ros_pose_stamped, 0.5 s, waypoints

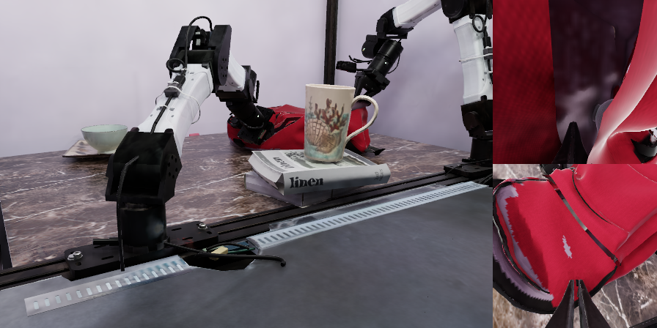R 382 -366 125, 16 55 -82, 94 -35 -5, 8. L 443 -105 26, 26 -71 -65, 8 -66 75, 0. Camera -552 563 269, 83 -49 -25, -51 -86 -1
right_pose: {position: {x: 0.3818, y: -0.3662, z: 0.1252}, orientation: {x: -0.787, y: -0.538, z: -0.232, w: 0.192}}
right_gripper: {position: 0.0081}
left_pose: {position: {x: 0.4433, y: -0.1049, z: 0.0264}, orientation: {x: 0.905, y: 0.092, z: 0.104, w: 0.402}}
left_gripper: {position: 0.0000}

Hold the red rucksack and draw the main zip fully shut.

right_pose: {position: {x: 0.4007, y: -0.3928, z: 0.1077}, orientation: {x: -0.791, y: -0.494, z: -0.282, w: 0.226}}
right_gripper: {position: 0.0000}
left_pose: {position: {x: 0.4465, y: -0.0866, z: 0.0120}, orientation: {x: 0.916, y: 0.114, z: 0.092, w: 0.372}}
